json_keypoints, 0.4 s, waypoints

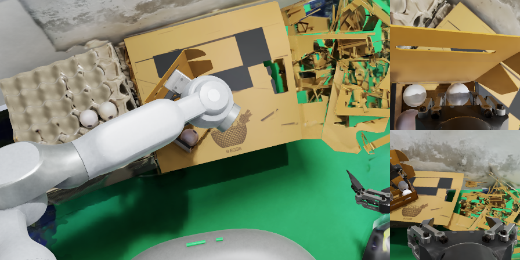R 298 -336 381, 78 21 -60, 25 -97 -1, 97. L 532 -14 220, 35 3 -94, 71 -66 25, 42. Camera 153 32 1382, 25 -3 -97, -12 -99 0
{"right": {"points": [204.8, -360.4, 452.6, 283.2, -279.3, 381.4, 312.6, -392.1, 380.6]}, "left": {"points": [489.6, -18.2, 332.2, 553.8, -34.8, 227.5, 510.2, 5.9, 212.4]}}

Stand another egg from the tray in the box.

{"left": {"points": [491.7, -20.5, 320.3, 551.5, -33.6, 213.6, 512.5, 2.3, 201.2]}}
